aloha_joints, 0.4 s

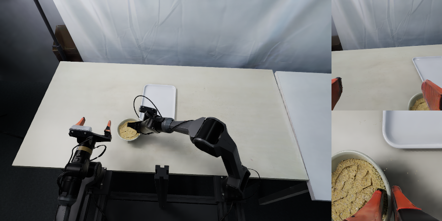R joints 62 118 -75 -12 23 71, 243 126 49, 31 37 -88, 8 -93 -37, 12. L joints -4 1 0 1 15 3, 184 295 199, 98 -1 -18, -3 -100 -9, 100. Camera -195 -21 931, 53 3 -85, 7 -100 1
[-0.062, 0.015, 0.000, 0.018, 0.262, 0.055, 1.00, 1.083, 2.063, -1.311, -0.206, 0.402, 1.247, 0.12]

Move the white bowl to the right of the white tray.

[-0.062, 0.015, 0.000, 0.018, 0.262, 0.055, 1.00, 1.088, 2.062, -1.308, -0.223, 0.395, 1.268, 0.00]
